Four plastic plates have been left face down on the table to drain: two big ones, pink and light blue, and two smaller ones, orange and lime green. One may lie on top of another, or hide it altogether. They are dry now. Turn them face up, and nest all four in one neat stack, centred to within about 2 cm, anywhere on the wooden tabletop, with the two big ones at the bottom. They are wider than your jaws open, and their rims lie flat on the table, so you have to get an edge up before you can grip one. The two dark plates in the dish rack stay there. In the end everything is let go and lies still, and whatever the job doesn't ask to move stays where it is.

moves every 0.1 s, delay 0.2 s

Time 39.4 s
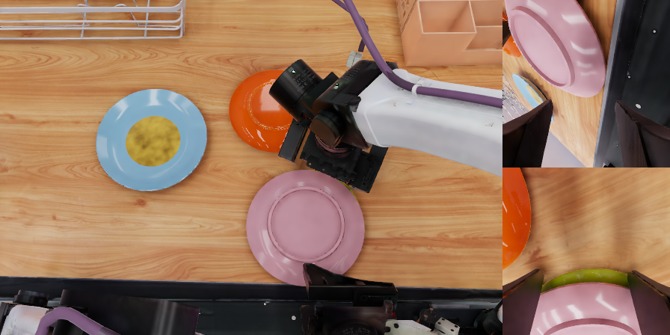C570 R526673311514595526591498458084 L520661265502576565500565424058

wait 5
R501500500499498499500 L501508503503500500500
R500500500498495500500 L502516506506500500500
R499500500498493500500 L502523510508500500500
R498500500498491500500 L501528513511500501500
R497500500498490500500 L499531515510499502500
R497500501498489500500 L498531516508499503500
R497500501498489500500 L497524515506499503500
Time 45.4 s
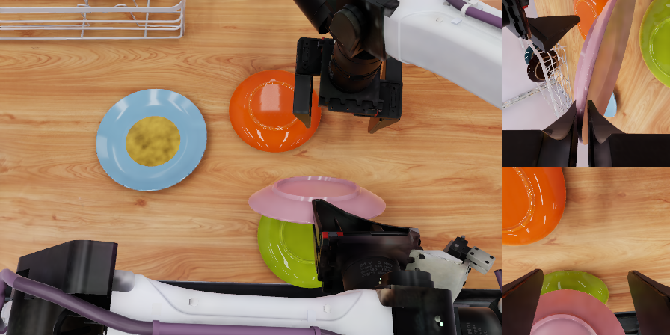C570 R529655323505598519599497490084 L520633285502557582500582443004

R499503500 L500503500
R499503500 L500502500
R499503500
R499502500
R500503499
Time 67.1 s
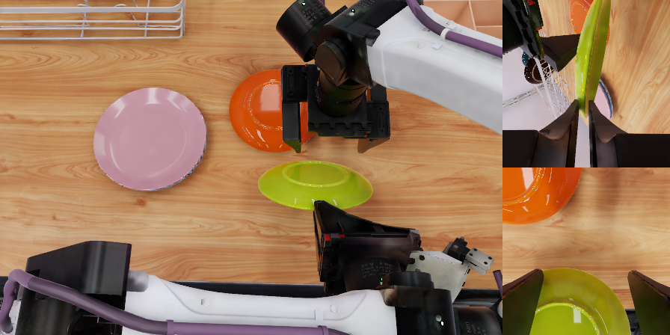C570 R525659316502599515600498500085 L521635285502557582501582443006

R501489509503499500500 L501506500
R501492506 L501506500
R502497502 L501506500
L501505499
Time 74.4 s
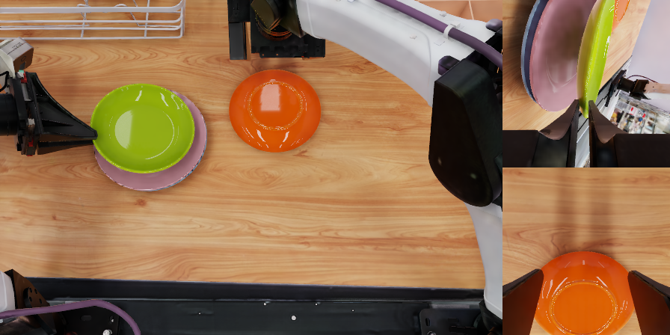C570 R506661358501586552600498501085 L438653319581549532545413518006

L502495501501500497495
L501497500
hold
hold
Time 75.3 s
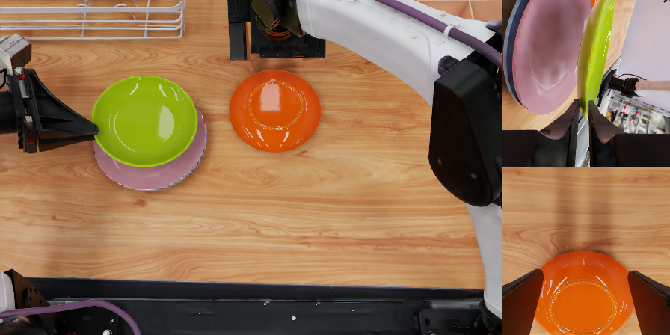C570 R506661358501586551600498501085 L439650320584542534539409516006

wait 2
R499511503 L499508500
R499521505 L499515499
R498529507 L500521498
R496535510 L500526497
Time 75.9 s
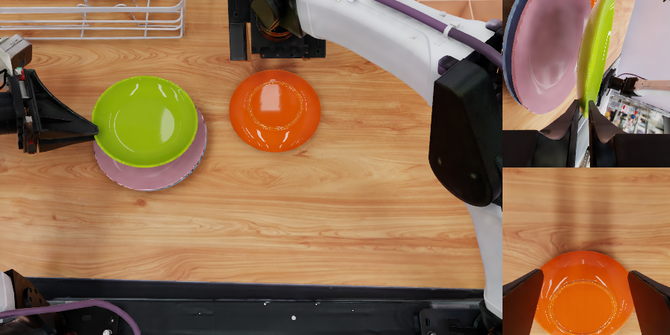C570 R507662357502586551600498501085 L439650320584542533539409516006

R495535510 L500522497
R495537509 L499516499
R497535505 L499511501502500502495
R498529502 L499509500502500502495
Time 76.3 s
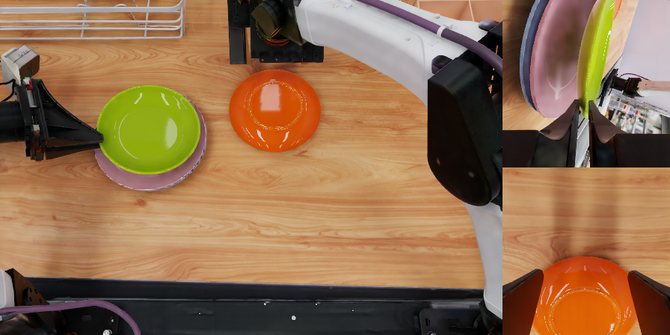C570 R506665358500585552600499501085 L440656319585542533538409517006

R498523500 L499511499
R498519499 L500512498
R499516497 L500511498500500501514
R499513495 L500509498500500501511
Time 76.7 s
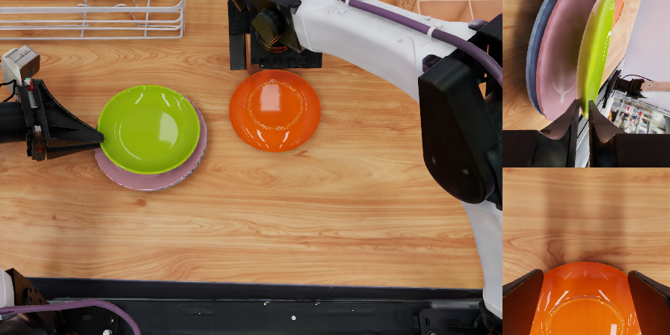C570 R506669358501585552600499501085 L439657319584542534539409516006

R498511486 L500506498500500502519
R495507478 L500506498500500502509
R494504466 L498505497500500501508
R495503457 L496504497
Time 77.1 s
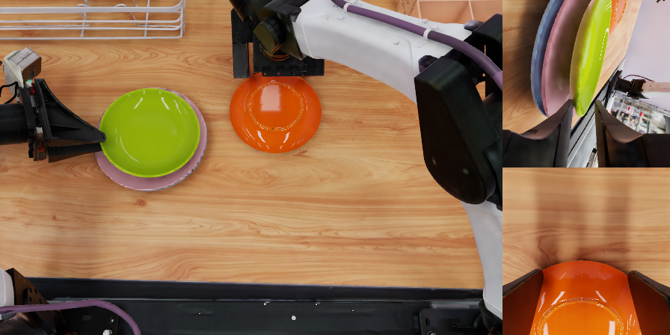C570 R507672356502586551600497501085 L439658319584542534539409516018

R496504468 L496503497
R497506468 L491502495
R498507468500502500500 L487500494
R499507472 L488500494
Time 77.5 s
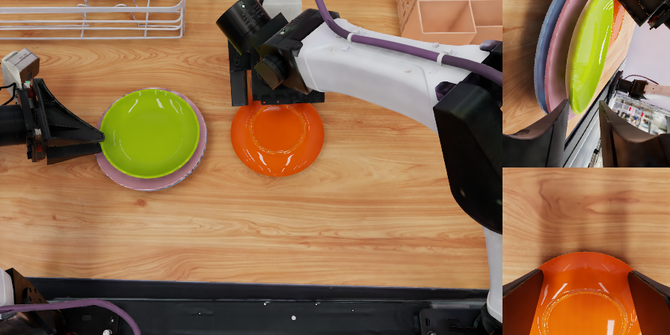C570 R507671343500586551600498503085 L439658319584542534539409515026

R498509466494501499500 L483487495
R498510466491501499500 L480475493
R501511465489502499500 L478469493
R502512455486502499500 L488478482503506508506
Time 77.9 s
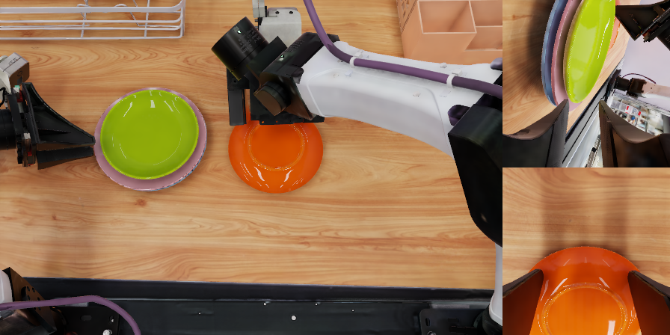C570 R506670336500586552600498503085 L435657318584541535538409516026

R501513447483501499500 L502489470506511514506
R502514453484501499500 L507496470506512514500
R502515449482501499500 L509501467508513517500
R503516446481501498500 L510506467508514519500
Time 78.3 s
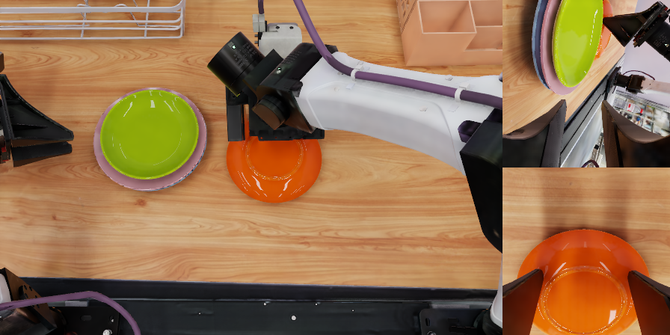C570 R506669327500589546600499502085 L431650315583542536541410511031

R504516452483501498500 L509509470506513517500
R504516461485501498500 L508509470509514520500
R504517472488501498500 L506510471511515521500
R505516481490501497500 L510513465512516524505
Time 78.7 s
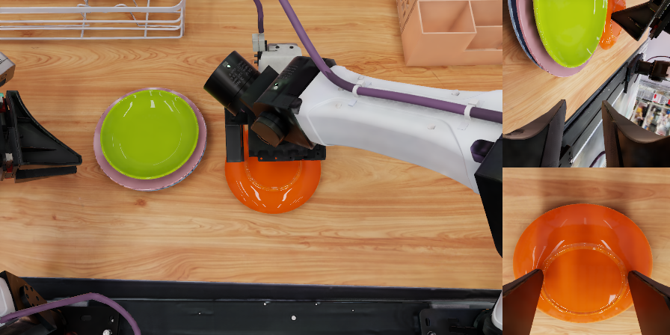C570 R506669317500592539600499502085 L435649307581550531552415500031

R505516482491501497500 L511512465514517525505
R505516483491501497500 L512512468515517526505
R505516483491501497500 L511513471514516526500
R505516483491501497500 L512514474513515526500
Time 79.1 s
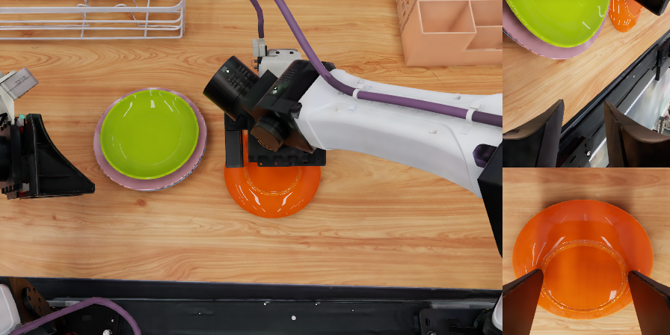C570 R506669316500593538600500502085 L440649299577558527563424484036

R504516484491501497500 L512514477513513525500
R504515484491500498500 L513514480512511525500
R504515484492500498500 L514514483513510525500
R504515484492500498500 L515513487513508525506
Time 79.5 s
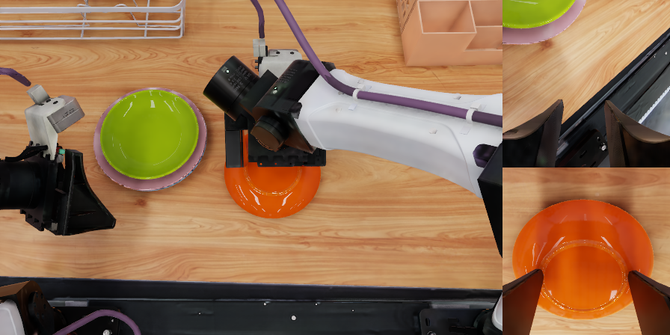C570 R506669315500593537600500501085 L449650288568570523572445457037

R504515484492500497500 L514513491514505525506
R504515484491500497500 L514512496516502525506
R504515485491500497500 L514511500518500524500
R504515484492500498500 L516510503520499523500
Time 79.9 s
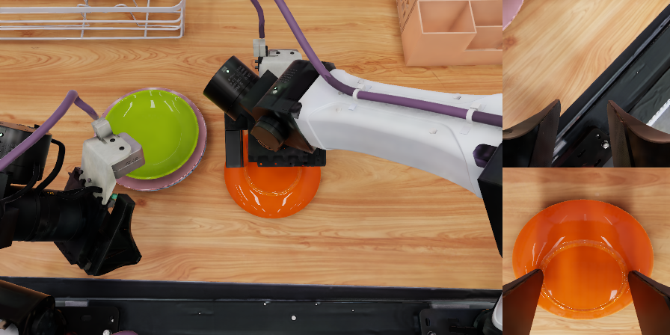C570 R506669315500593537600500501085 L457652279559579518568463437042

R504515484492500498500 L517507507522497521500
R504515485492500498500 L521505509524497519500
R504515485492500498500 L525501512526498517500
R504515485492500497500 L534494514528500513505
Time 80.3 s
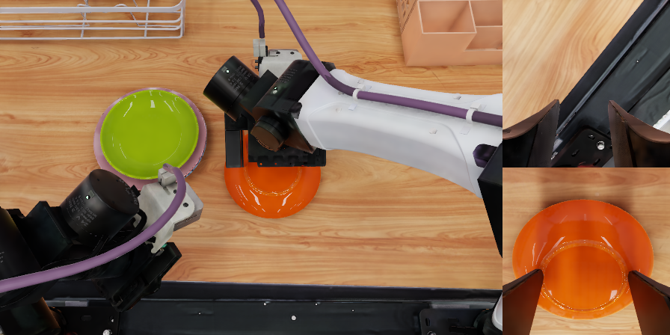C570 R506669315500593537600500501085 L465657269541590517560488421044

R504515484492500497500 L541489515528501510505
R504515485492500498500 L545489514528503508506
R504515485492500498500 L547490513527505508500
R504515484492500497500 L548491512526507508500
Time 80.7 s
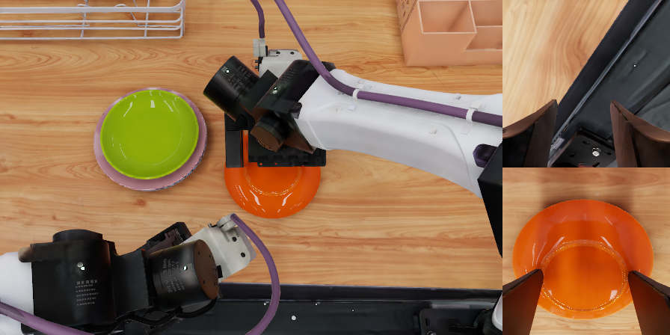C570 R506669315500593537600500501085 L470660266523594525551510414049

R504515484492500497500 L549491511525508509500
R504515485492500497500 L550491511525509509500
R504515485492500497500 L549491511525511511500
R504515485492500498500 L544491511525512512505
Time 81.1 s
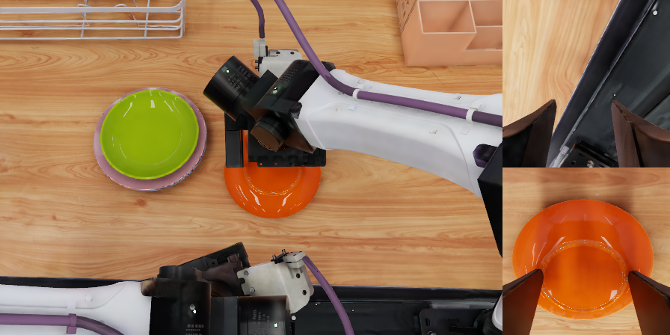C570 R506669315500593537600500501085 L485661264512592538535532412051

R504515485492500498500 L538490512523512511505
R504515485492500497500 L531488513521511509500
R504515484492500497500 L520487514518508506500
R504515485492500498500 L518486513517507505500
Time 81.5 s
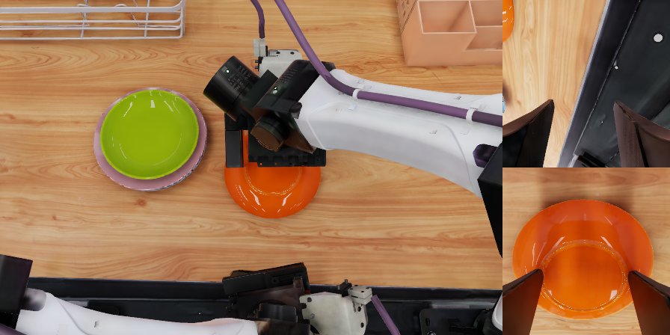C570 R506669315500593537600500501085 L498663263505588548519546413055

R504515484492500497500 L516487512516506504500
R504515485492500497500 L518488510516506504500
R504515485492500498500 L517489510515506503500
R504515485492500498500 L515488510514506502500
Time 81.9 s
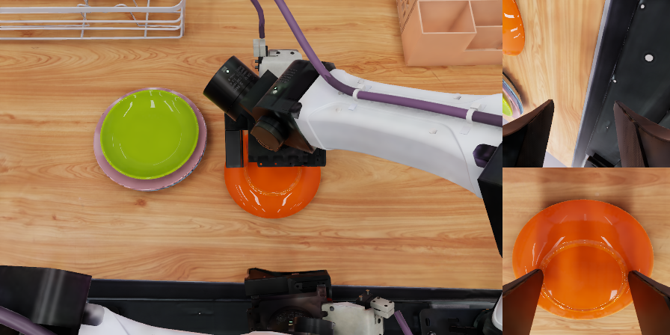C570 R506669315500593537600500501085 L502663264502585552512552415055

R504515484492500497500 L515488510514506502500
R504515485492500497500 L516487510514506502500
R504515485492500497500 L516488509514506502500
R504515485492500498500 L512488509513505500500
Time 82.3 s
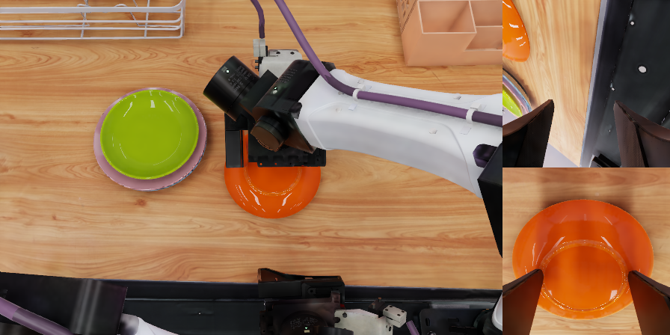C570 R506669315500593537600500501085 L506664264500583556505556417055

R504515485492500498500 L509488510512504499500
R504515485492500497500 L507487510511503498500
R504515484492500497500 L507487510511502498500
R504515485492500498500 L507488509511502498500
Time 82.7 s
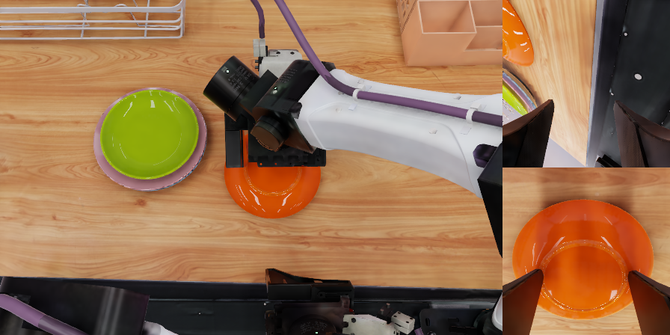C570 R506669315500593537600500501085 L507664263499582557501557418055

R504515485492500498500 L508488509511502497500
R504515485492500497500 L507489508510502497500
R504515485492500497500 L505491508508501498500
R504515485492500498500 L503494507506501498500
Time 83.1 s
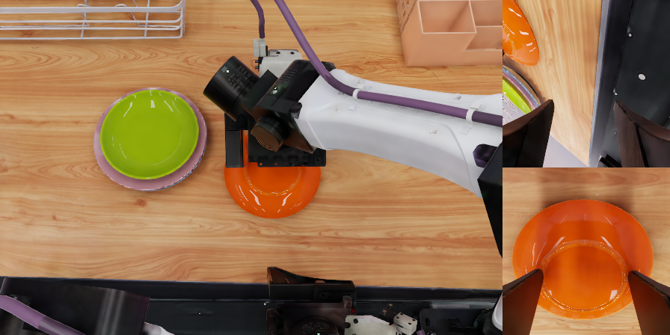C570 R506669315500593537600500501085 L508663264500580560500560420055

R504515485492500498500 L503496506505500499500
R504515485492500497500 L501498504
R504515484492500497500
R504515485492500498500
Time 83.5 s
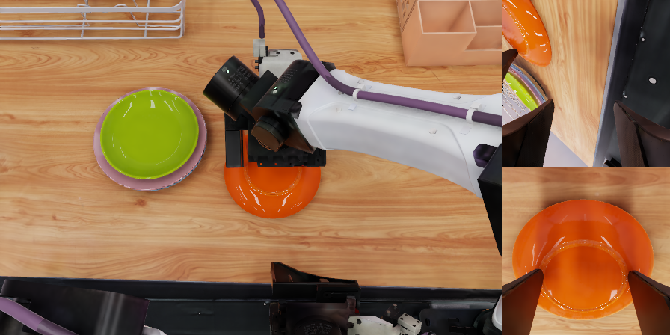C570 R506669315500593537600500501085 L509661266502576565500565424055

R504515485492500498500
R500500500500500500500 L500500500500500500500
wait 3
R503503496497500498500
R504505494495500498500 L500500499499500499500
R505506492494500497500
R504507490493500497500
R505507488493500497500
R505508486492500497500
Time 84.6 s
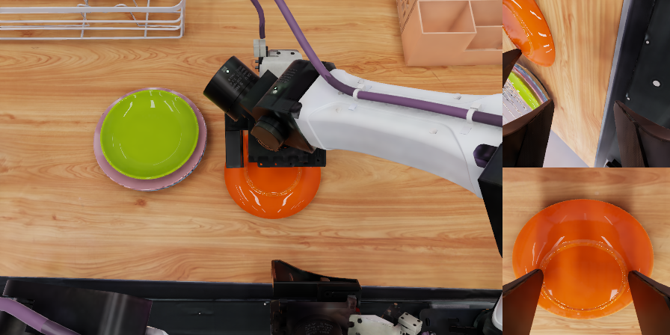C570 R506669315500593537600500501085 L509661266502575566500566425055

R504508487493500497500
R504507488494499497500
R504507490494499497500
R504507491495499497500
